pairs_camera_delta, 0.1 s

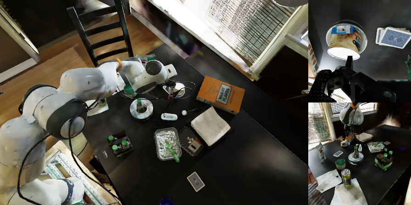R 66 -114 1044, 20 10 97, -93 -30 23, 88. Camera 1065, -1 -45 -89

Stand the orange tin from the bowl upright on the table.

position x=+42 y=-2 z=+2 rotation rx=+4.3 ry=+3.2 rz=+6.9 grip=+1
